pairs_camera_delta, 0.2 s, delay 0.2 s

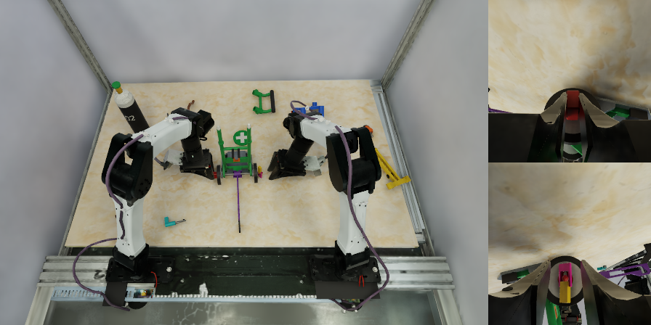R 100 39 1029, -31 67 68, 4 72 -69, 34. L -118 44 1023, 6 69 72, -4 -72 69, 14. Camera 946, -4 -49 -87

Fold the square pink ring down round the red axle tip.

R: position x=+2 y=-17 z=-8 rotation rx=+7.0 ry=-2.3 rz=-6.6 grip=+1 | L: position x=+0 y=+0 z=+0 rotation rx=-0.1 ry=+0.0 rz=+0.0 grip=-14
